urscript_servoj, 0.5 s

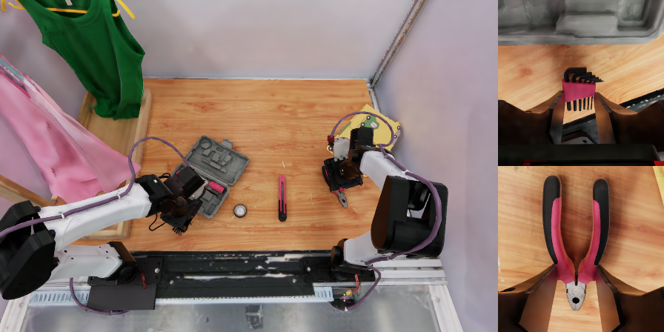R joints -10 87 45 -33 -6 -23, 257 -343 19, 27 6 -96, 24 -97 1, 44. L joints -48 76 39 -44 -3 -17, 130 158 34, 14 -9 -99, -50 -87 1, 35. Camera -101 -30 844, 47 -2 -88, -1 -100 2
servoj([-0.1725, 1.5215, 0.7842, -0.5685, -0.1038, -0.4056]) # right
rq_move(127) # right
servoj([-0.8292, 1.3207, 0.6843, -0.7598, -0.0467, -0.2886]) # left
rq_move(155) # left

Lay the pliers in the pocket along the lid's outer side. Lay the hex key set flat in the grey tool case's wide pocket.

servoj([-0.1667, 1.4716, 0.9060, -0.7453, -0.0899, -0.3919]) # right
rq_move(168) # right
servoj([-0.7941, 1.4695, 1.0213, -0.9388, -0.0482, -0.2534]) # left
rq_move(195) # left
